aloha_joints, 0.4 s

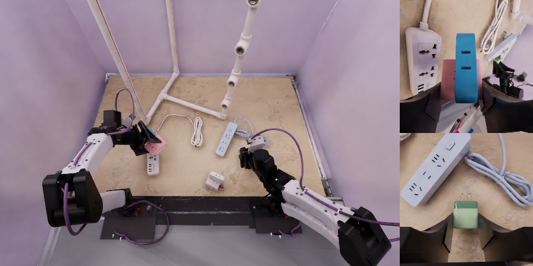R joints 35 46 6 7 17 11, 228 -200 42, 83 21 -52, 25 -97 1, 41. L joints 6 73 43 -38 38 -34, 244 206 106, 34 -58 -74, 39 -63 68, 60. Camera -108 10 855, 48 0 -88, 0 -100 0
[0.099, 1.277, 0.754, -0.663, 0.670, -0.590, 0.67, 0.604, 0.795, 0.112, 0.118, 0.303, 0.185, 0.46]

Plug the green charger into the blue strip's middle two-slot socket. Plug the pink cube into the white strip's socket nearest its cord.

[0.145, 1.351, 0.897, -0.819, 0.565, -0.881, 0.22, 0.598, 0.794, 0.111, 0.110, 0.292, 0.180, 0.00]
